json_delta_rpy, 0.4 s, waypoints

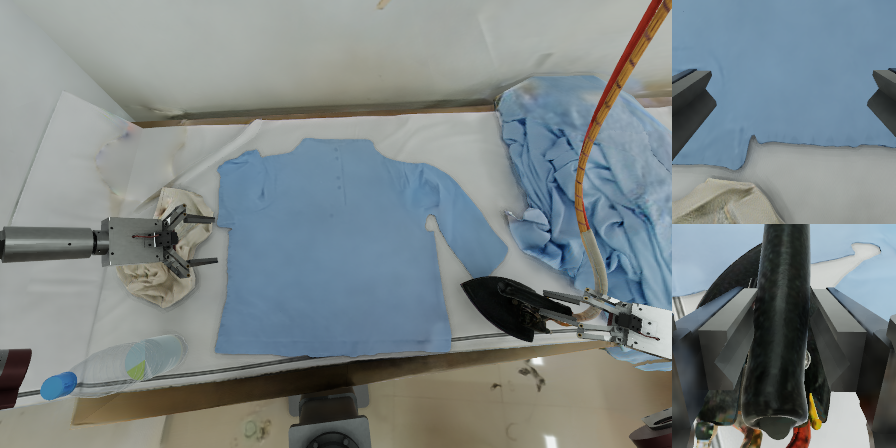R 225 -504 172, 38 62 -68, 90 -42 12, 29. L 436 229 149, 16 -62 -77, -99 -4 -17, 81. Camera 268 -8 760, 29 -7 -95, -9 -99 5

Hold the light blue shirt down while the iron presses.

{"right": {"position": {"x": -40.8, "y": -27.2, "z": -23.5}, "rotation": {"roll": 0.1, "pitch": -1.0, "yaw": 1.3}, "grip": 0.00}, "left": {"position": {"x": -0.1, "y": 0.0, "z": -0.3}, "rotation": {"roll": 0.0, "pitch": 0.0, "yaw": -0.1}, "grip": 1.00}}
